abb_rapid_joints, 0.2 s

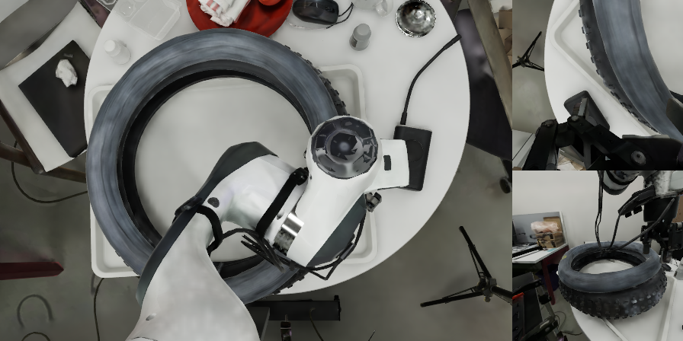R joints 21 24 -43 -125 16 142 10, 517 -217 235, -4 -8 -100, 65 75 -9, 83. Camera 459 -137 1045, 9 9 -99, 1 -100 -9
MoveAbsJ [21.5,24.0,-42.8,-124.8,16.1,142.3,9.9], vmax, fine, tool0;
g_MoveTo 83.0;

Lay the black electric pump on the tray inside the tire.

MoveAbsJ [19.5,29.6,-43.8,-117.9,19.8,135.8,20.8], vmax, fine, tool0;
